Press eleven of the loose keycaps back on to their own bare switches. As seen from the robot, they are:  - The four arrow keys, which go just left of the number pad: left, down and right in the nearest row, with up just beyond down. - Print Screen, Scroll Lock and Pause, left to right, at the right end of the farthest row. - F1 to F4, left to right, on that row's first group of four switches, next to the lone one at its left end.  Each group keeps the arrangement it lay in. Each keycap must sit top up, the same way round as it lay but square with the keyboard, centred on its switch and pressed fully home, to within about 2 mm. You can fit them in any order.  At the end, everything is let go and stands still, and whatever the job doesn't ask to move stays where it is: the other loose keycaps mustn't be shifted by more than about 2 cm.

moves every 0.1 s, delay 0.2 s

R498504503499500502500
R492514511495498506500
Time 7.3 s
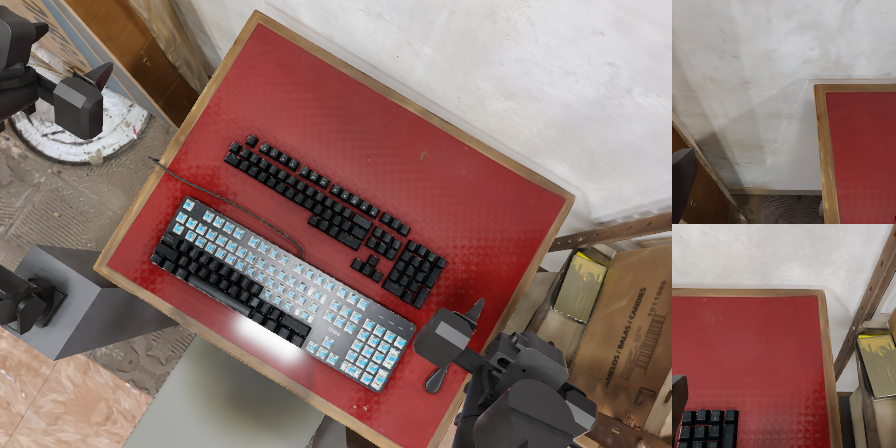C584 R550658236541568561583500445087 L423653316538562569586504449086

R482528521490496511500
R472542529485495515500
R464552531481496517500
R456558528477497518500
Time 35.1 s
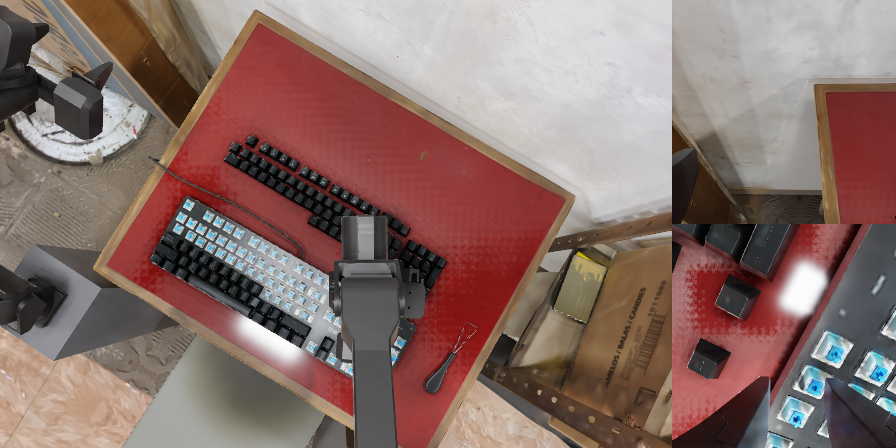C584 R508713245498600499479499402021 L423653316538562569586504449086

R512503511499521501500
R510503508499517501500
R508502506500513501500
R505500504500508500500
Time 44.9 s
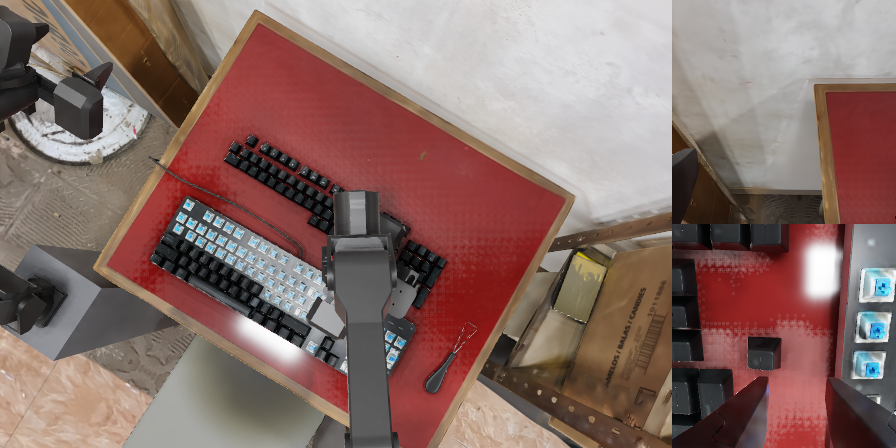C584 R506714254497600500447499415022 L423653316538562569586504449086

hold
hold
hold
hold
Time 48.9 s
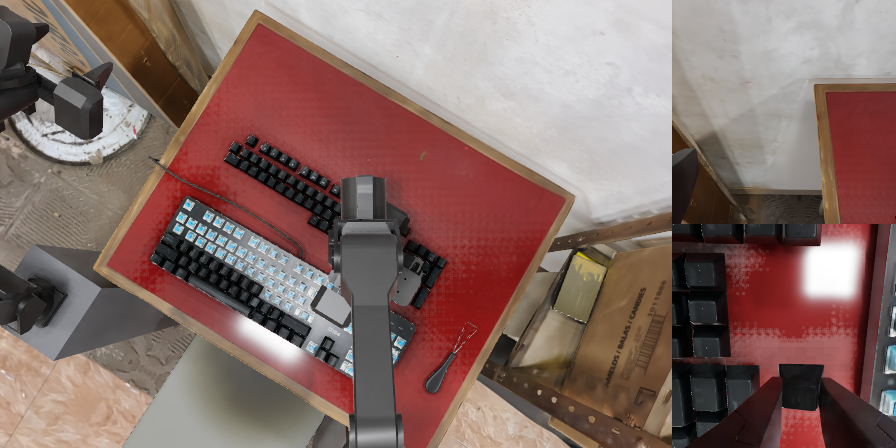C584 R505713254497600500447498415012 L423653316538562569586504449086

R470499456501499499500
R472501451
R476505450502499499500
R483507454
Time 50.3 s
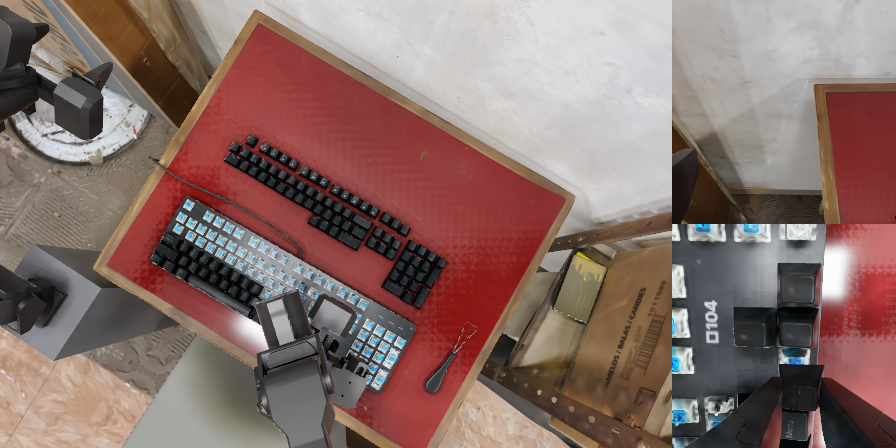C584 R488714222499600504449502414012 L423653316538562569586504449086

R500504501
R501504500
R500505500
R500505500
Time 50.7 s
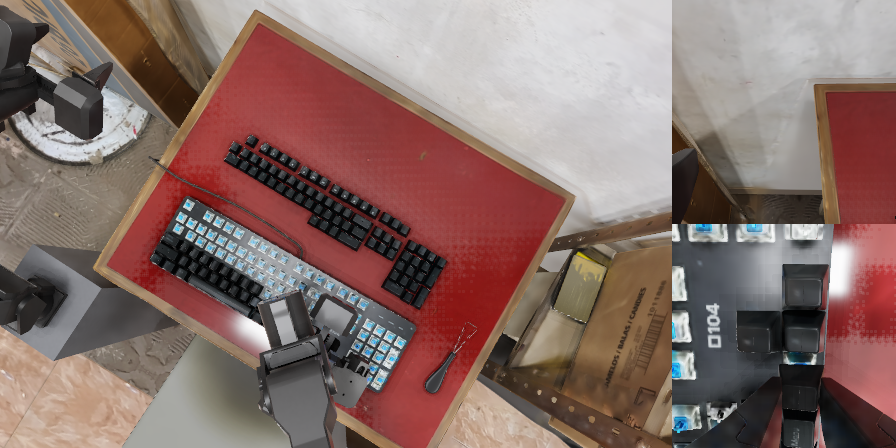C584 R489715223498600505448503415012 L423653316538562569586504449086

R500505500
R500505500
R501505500
R500505500
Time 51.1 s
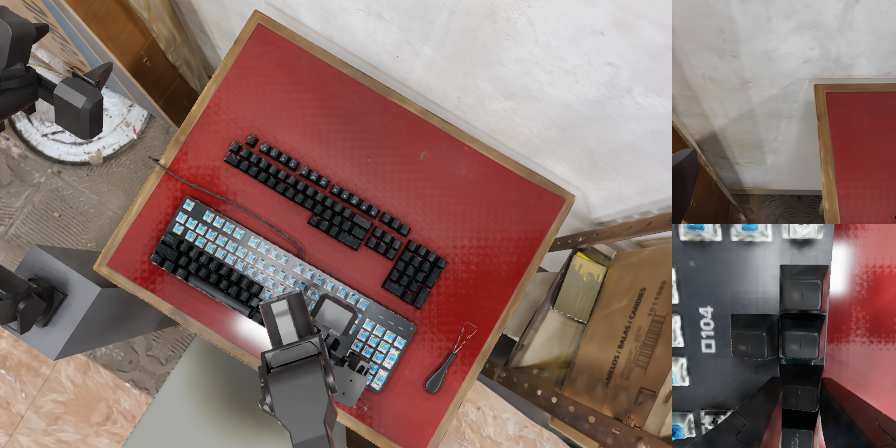C584 R488717223498600504448503414012 L423653316538562569586504449086

R500503500
hold
hold
hold
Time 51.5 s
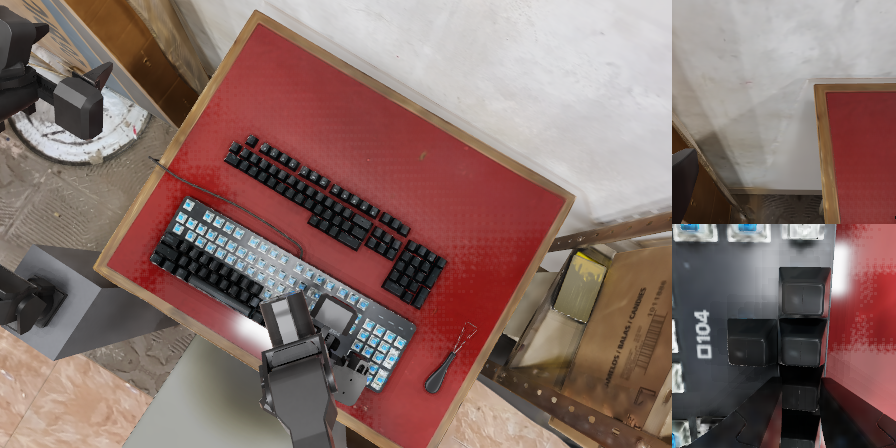C584 R488718223498600504448503414012 L423653316538562569586504449086

hold
R500501500500501500514
R500501500500500500511
R500501500500500500506
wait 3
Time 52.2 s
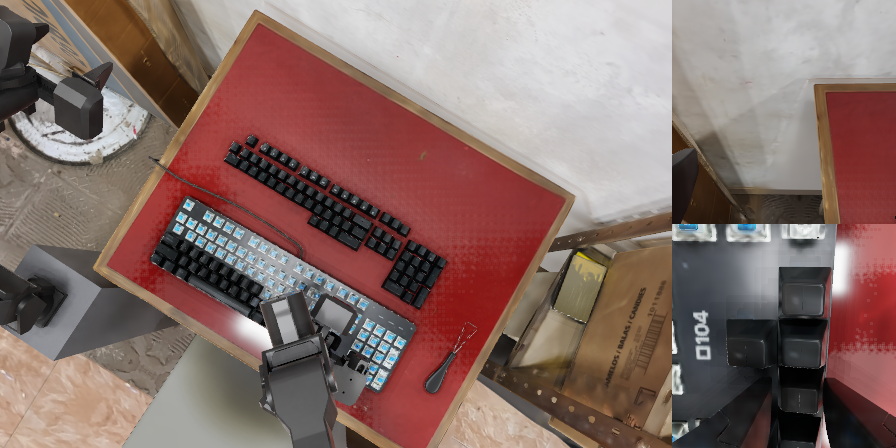C584 R488718223498600504448503414023 L423653316538562569586504449086

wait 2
R500495500
R500490500
R500486500
R499485500
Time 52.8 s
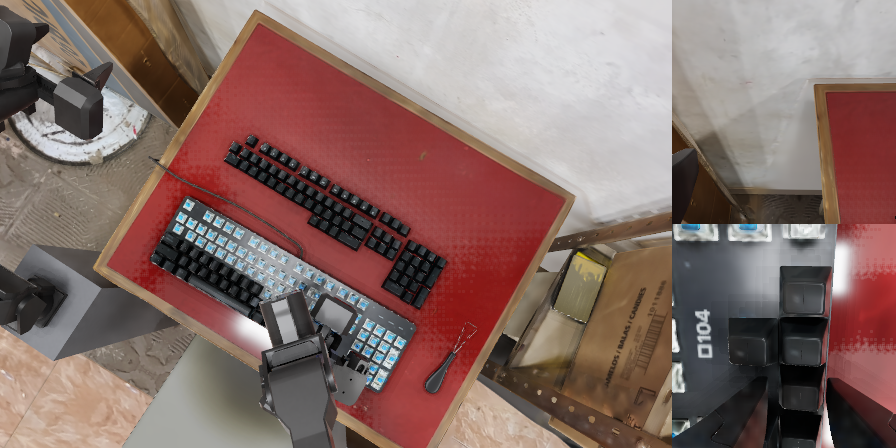C584 R488717223498600504448503414023 L423653316538562569586504449086

R499490500
R500497500
hold
hold
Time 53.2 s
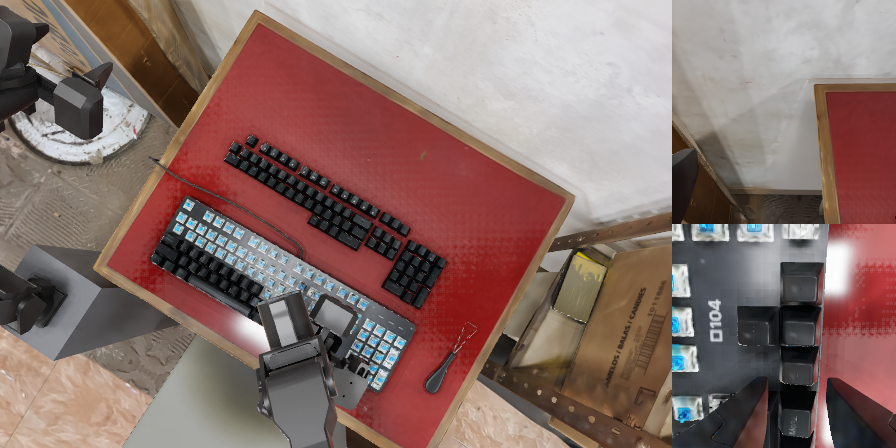C584 R488713222498600504448503414023 L423653316538562569586504449086

hold
R500499503
R502497510
R506495520
R510493530
R514493538
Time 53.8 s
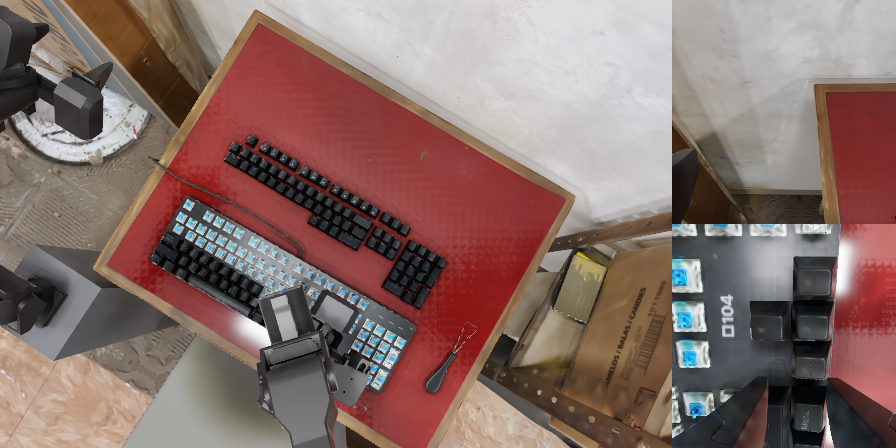C584 R489712226498600504448503415023 L423653316538562569586504449086

R519494544499500500500
R526497547
R531499548498500500500
R536502547
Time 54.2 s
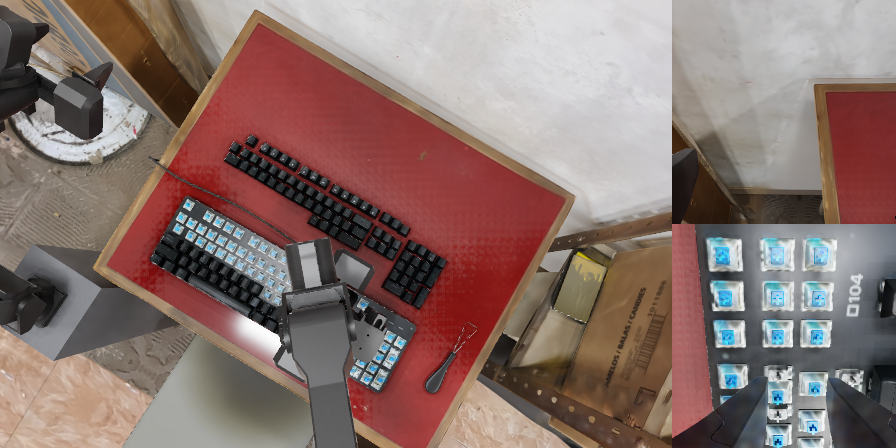C584 R497710243498600503448502415023 L423653316538562569586504449086

R539504544
R541507537
R541508533499500500500
R538509526
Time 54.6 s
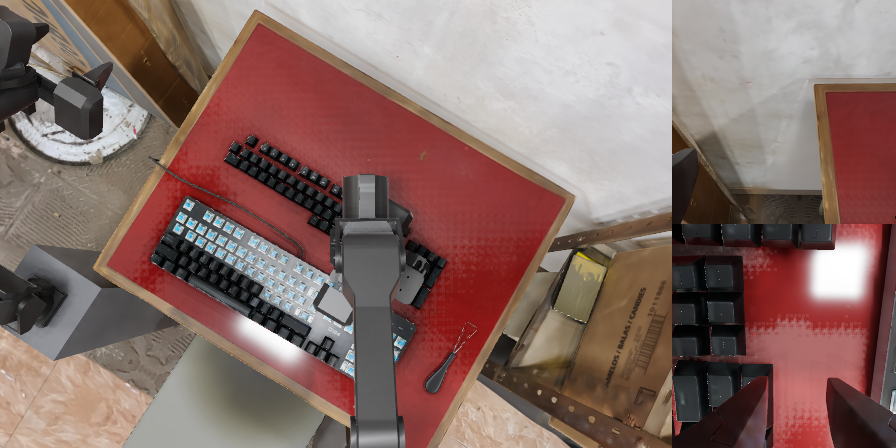C584 R512712261498600502448500415023 L423653316538562569586504449086

R533509520
R525508513
R515505508500499501500
R506501503
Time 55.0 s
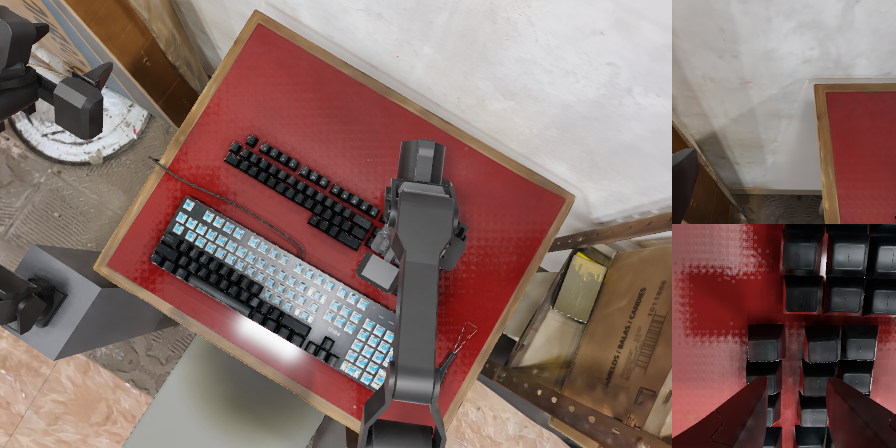C584 R525716269498600500447499415023 L423653316538562569586504449086

hold
hold
hold
hold
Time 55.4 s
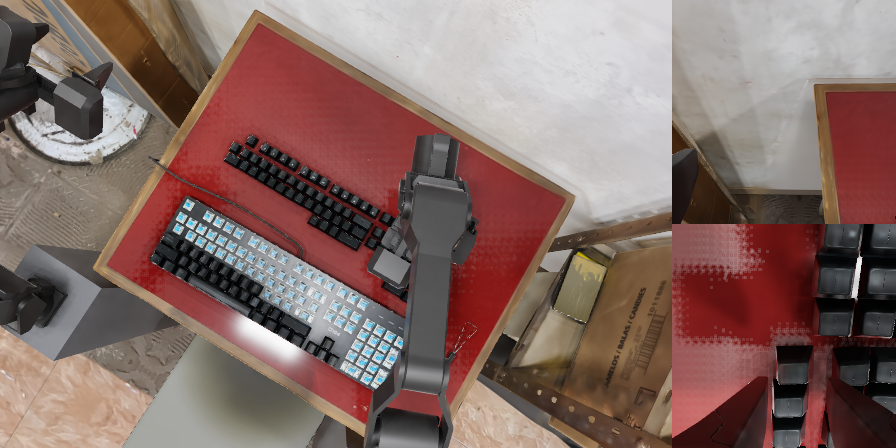C584 R526717270497600500449498414023 L423653316538562569586504449086

hold
R500506501500499500500
R499511501500498500500
R499511500
R499508500
R500508500
R500508499
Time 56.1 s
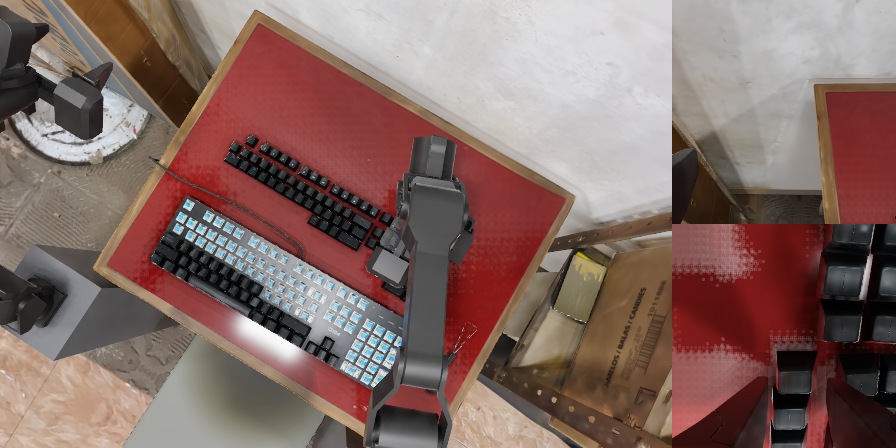C584 R526720270497600500450498414023 L423653316538562569586504449086

R500506499
R500504500
R500503500
R500502500499499500485
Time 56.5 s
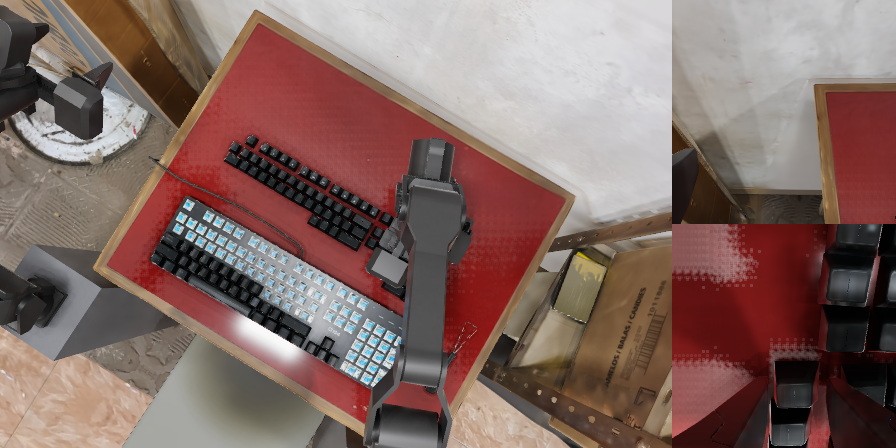C584 R526723270497600500450498414023 L423653316538562569586504449086

R500500500499499500485
R500500499500500500495
hold
hold
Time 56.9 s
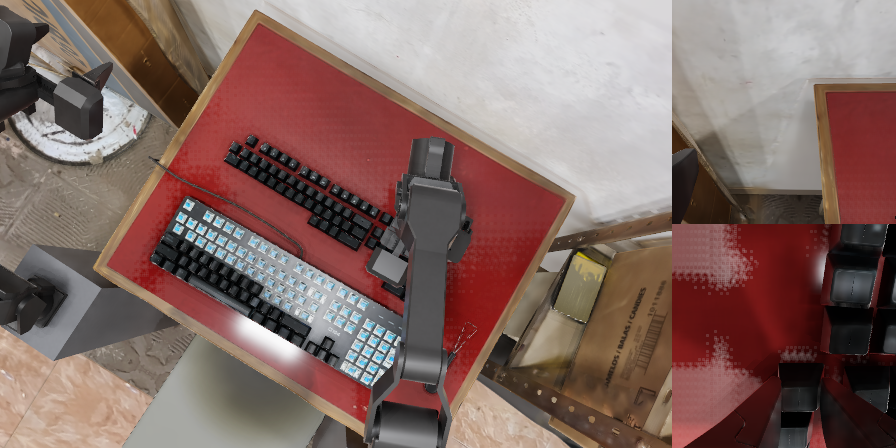C584 R526723270497600499450498413012 L423653316538562569586504449086

hold
R500495500500500500504
R500491500
R500487500
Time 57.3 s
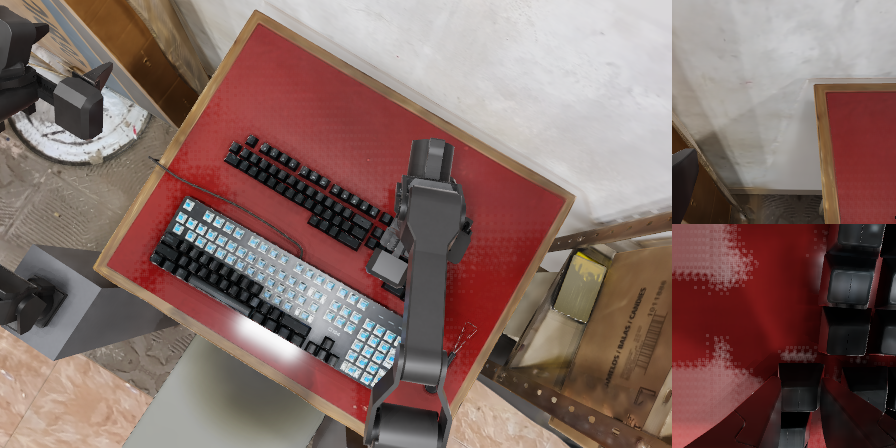C584 R526723270497600500450498413012 L423653316538562569586504449086

R499485500
R499491501
R500490501
R500488500
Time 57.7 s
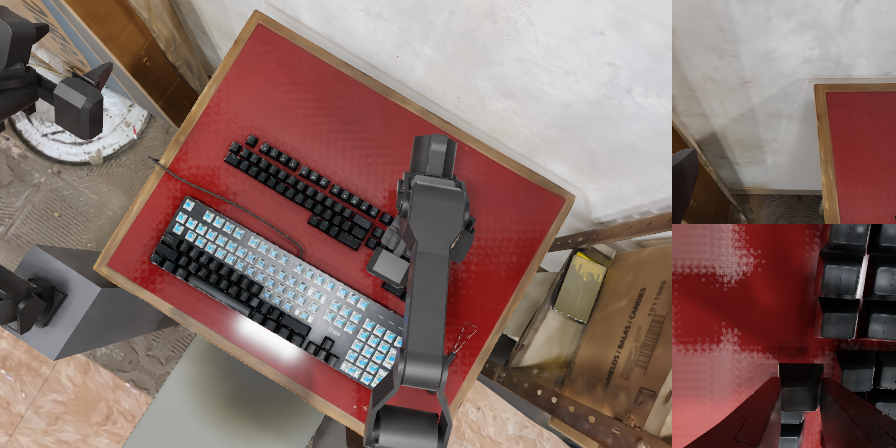C584 R526718270497600499450498413012 L423653316538562569586504449086

R500490500
R500496500
hold
hold
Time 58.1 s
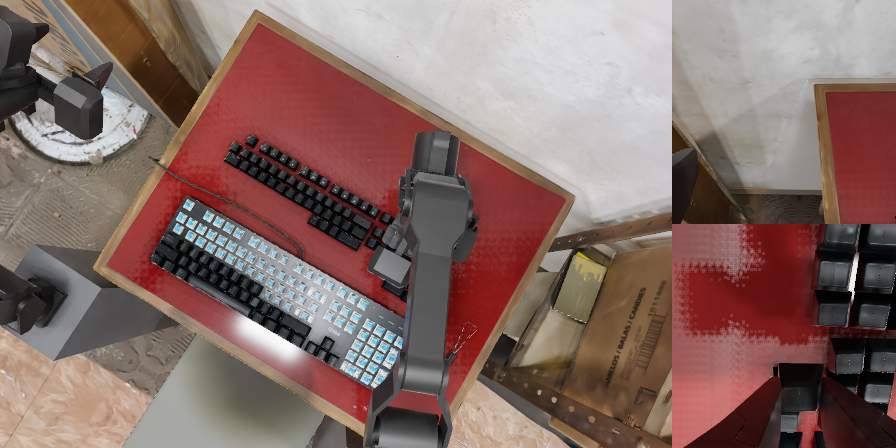C584 R526715270497600499450498413012 L423653316538562569586504449086

hold
R499499499
R495498494
R489496488
R484494482501501500500
R481495476
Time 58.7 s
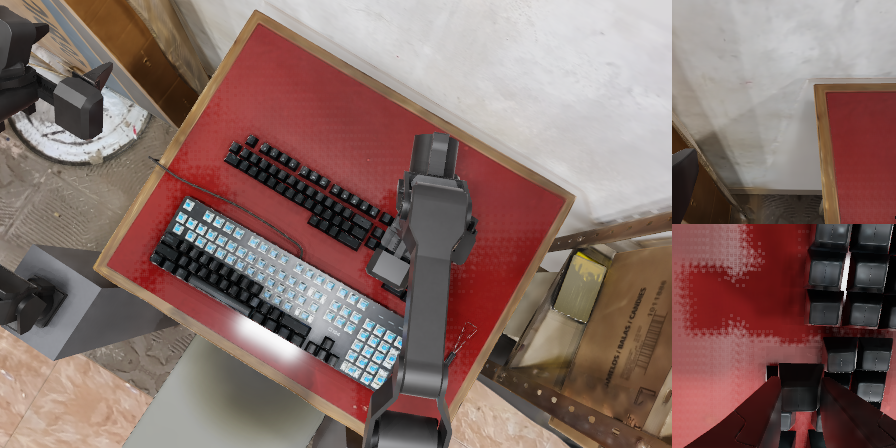C584 R524714268497600499450498413012 L423653316538562569586504449086

R479496471501501499500
R479497467502501499500
R480499464
R481500464
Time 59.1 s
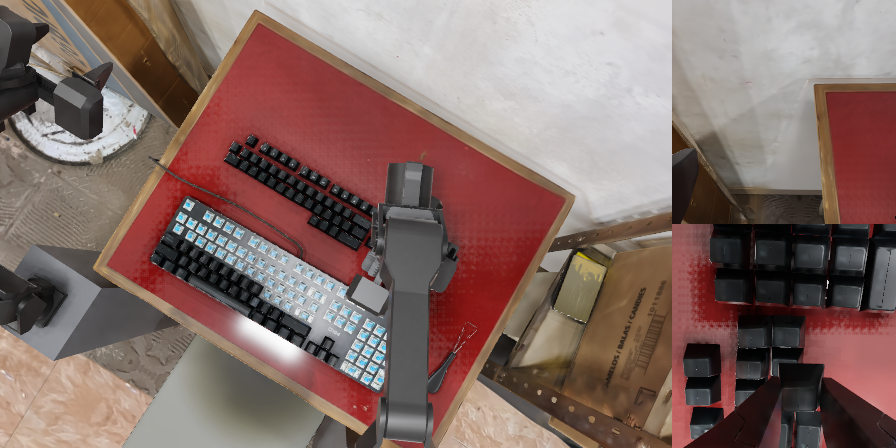C584 R516711257497600502449500414012 L423653316538562569586504449086

R484502466502501500500
R488504470
R491504476
R495502485
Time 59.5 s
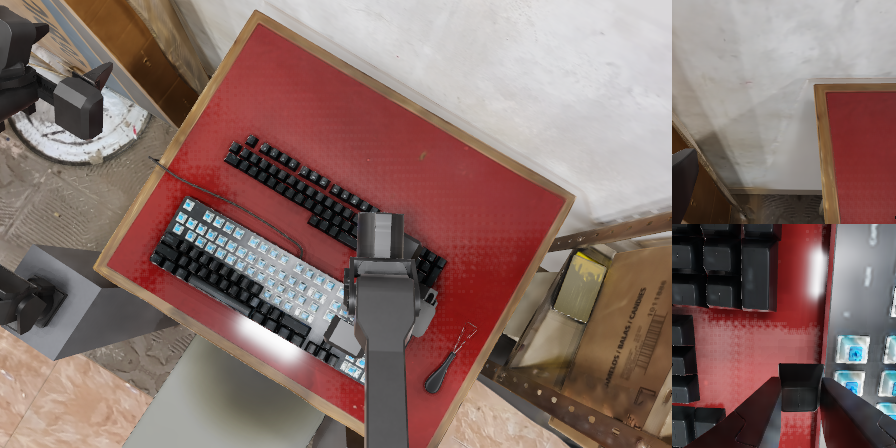C584 R510712244498600504449502414012 L423653316538562569586504449086

R498501494
hold
hold
hold
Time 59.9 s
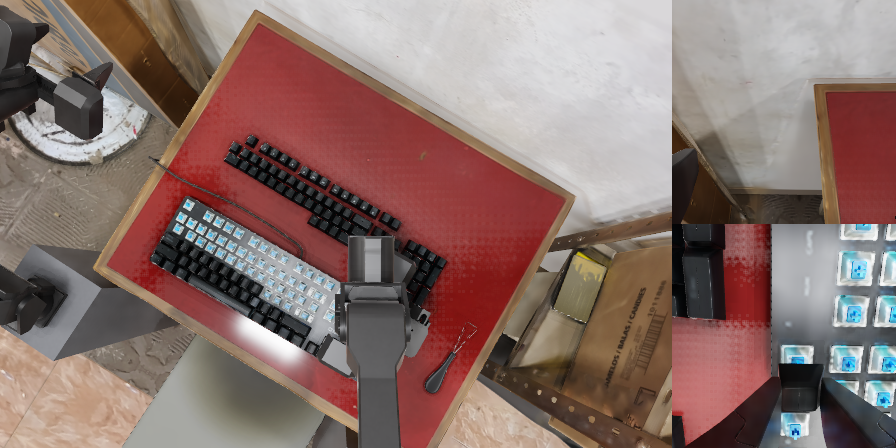C584 R509712240498600504449502414012 L423653316538562569586504449086

hold
R500502500
R500504500
R500504499
R500504500
R501505500
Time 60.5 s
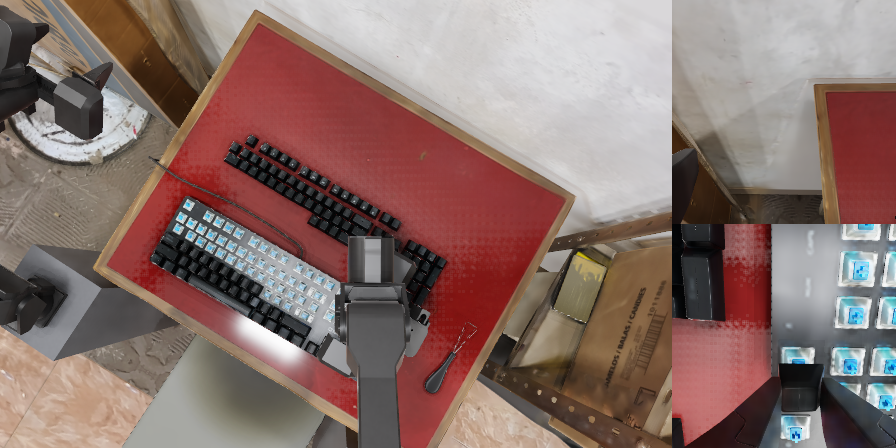C584 R509713240498600504449503414012 L423653316538562569586504449086

R501505500
R500505499
R500505500
R500505500
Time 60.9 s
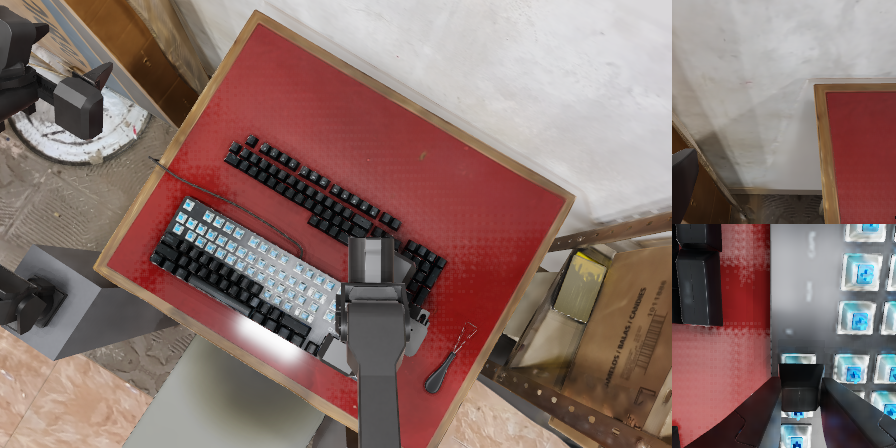C584 R509715240498600504449503414012 L423653316538562569586504449086

R500505500
R500506500
R500504500
hold
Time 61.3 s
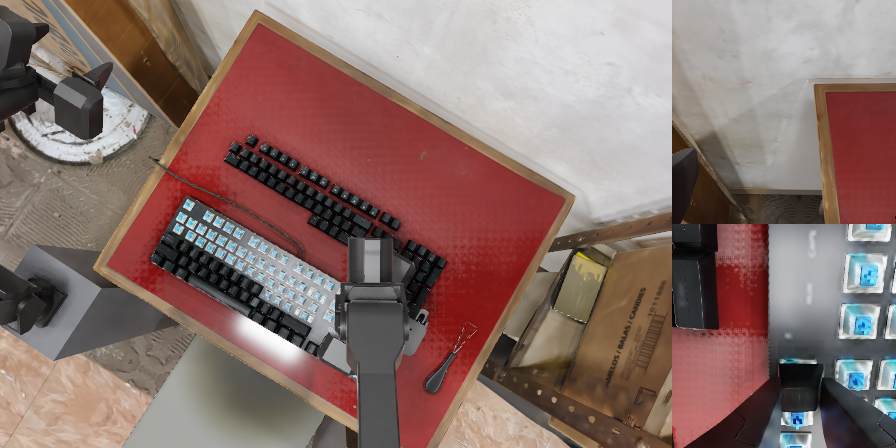C584 R509717240498600504449503414012 L423653316538562569586504449086

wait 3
R500501500499501500514
R500501500499501500511
R500500500500500500506
hold
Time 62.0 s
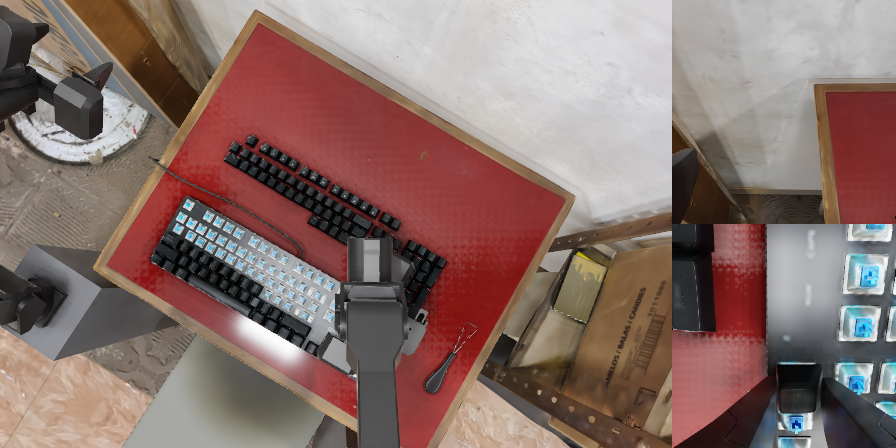C584 R509717240498600503448502415026 L423653316538562569586504449086

hold
hold
hold
hold
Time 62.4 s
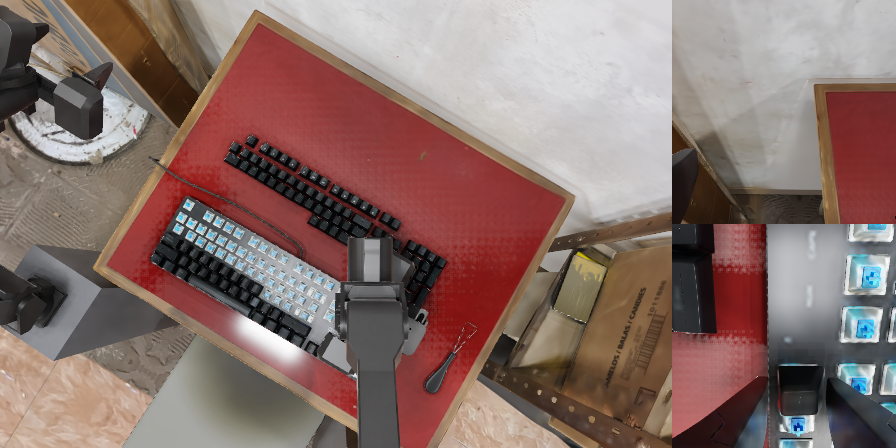C584 R509717240498600504448502415023 L423653316538562569586504449086

R500495500
R500490500
R500486500
R499486499
R499491500
R500497499
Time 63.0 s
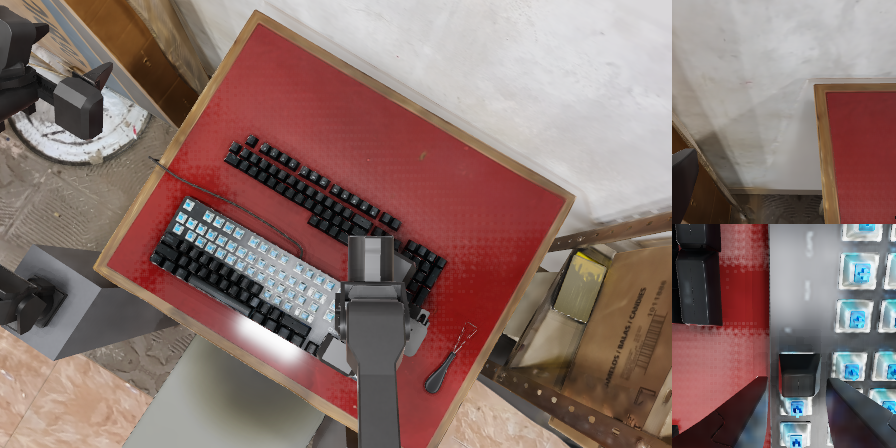C584 R509713240498600504448502415023 L423653316538562569586504449086

hold
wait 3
R501499503
R503498510
R505497520
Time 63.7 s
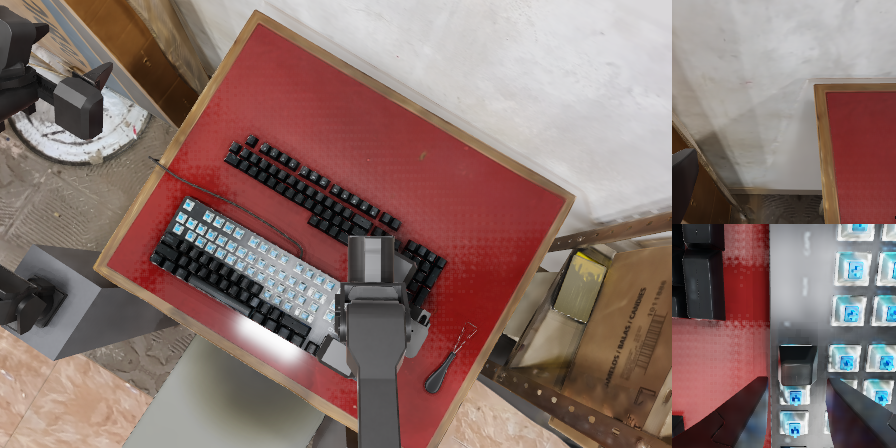C584 R509712240498600504448502415023 L423653316538562569586504449086

R508497529499500500500
R511499535
R513501538
R515503539499500501500
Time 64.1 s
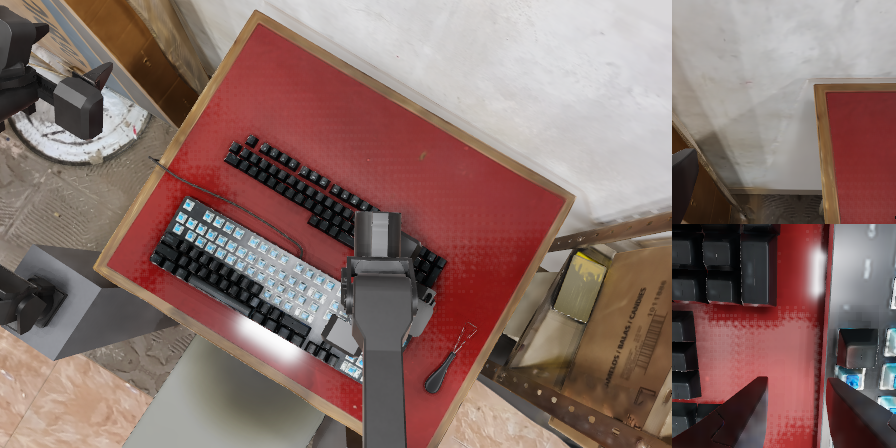C584 R511711249498600503448501415023 L423653316538562569586504449086

R516505538
R517507534499500500500
R516509529499500500500
R513509524
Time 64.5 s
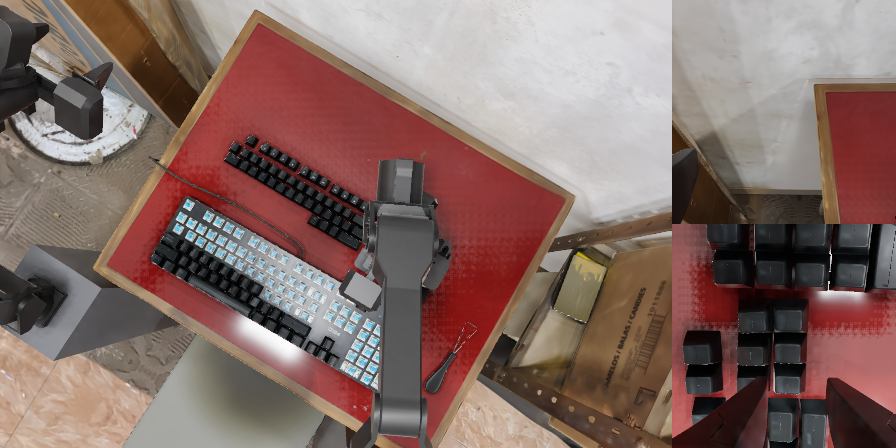C584 R518714265497600501447500415023 L423653316538562569586504449086

R510508517499499501500
R507505510
R503501505
hold
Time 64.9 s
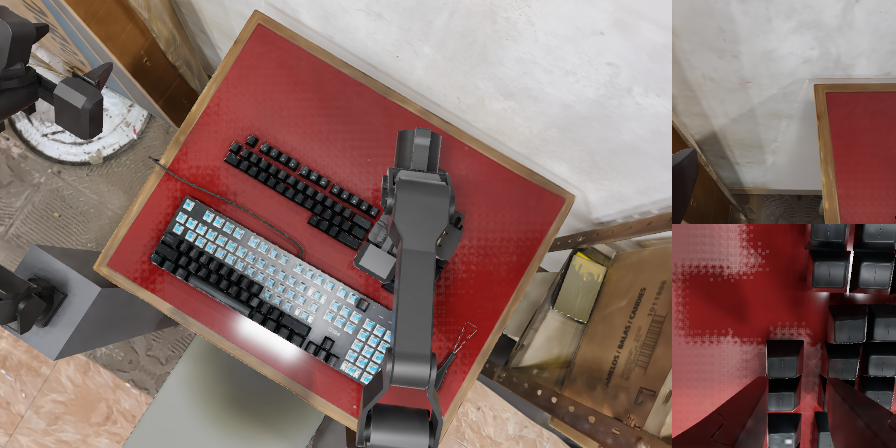C584 R522717272497600499448498414023 L423653316538562569586504449086

hold
hold
hold
R500506500
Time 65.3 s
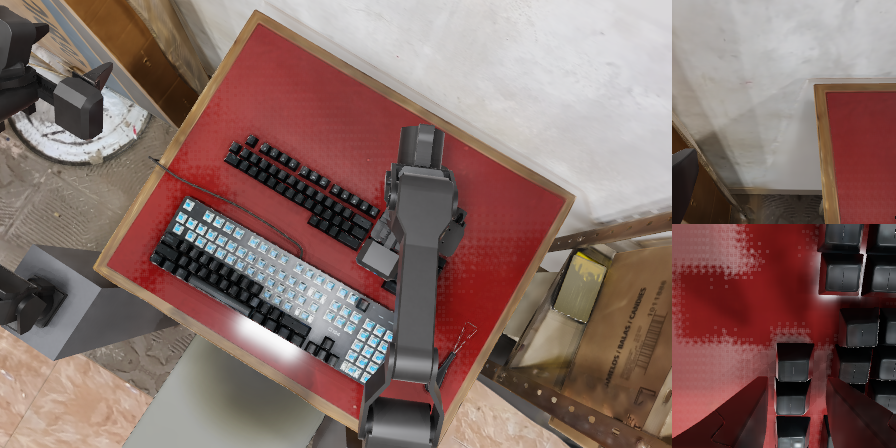C584 R522717273497600499448498414023 L423653316538562569586504449086

R500511501
R499510500
R500507500
R500507500
R500507501
